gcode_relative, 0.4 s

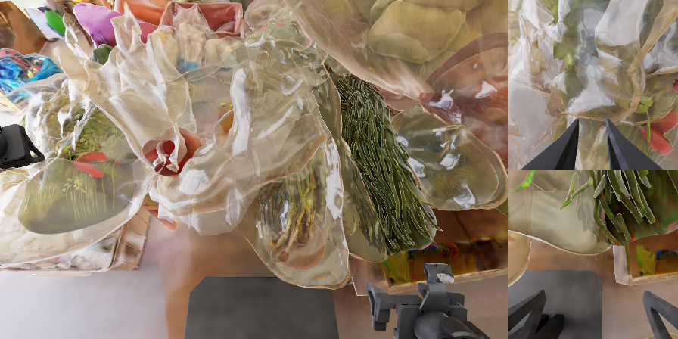R 236 -249 35, 60 0 -80, 0 -100 0, 100. L 480 508 122, 33 13 -94, 37 -93 0, 28. Base. Camera 219 26 533, 50 0 -87, 0 -100 0

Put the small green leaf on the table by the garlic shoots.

T1 G91 G1 X0.0 Y0.0 Z0.0 A0.0 B0.0 C0.0 S99.4
T2 G91 G1 X0.7 Y0.4 Z-6.8 A0.0 B0.0 C0.0 S27.0
